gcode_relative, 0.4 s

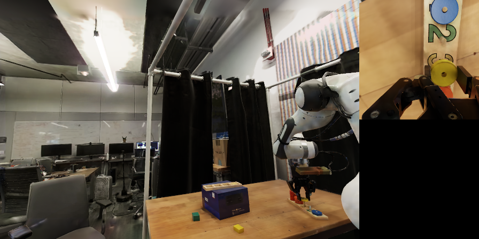R 446 -425 54, 0 0 -100, 51 86 0, 36. Camera -63 498 392, 91 -40 14, -39 -92 -4

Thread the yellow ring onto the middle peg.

G91 G1 X0.5 Y-0.3 Z-1.4 A0.0 B0.0 C0.0 S0.2
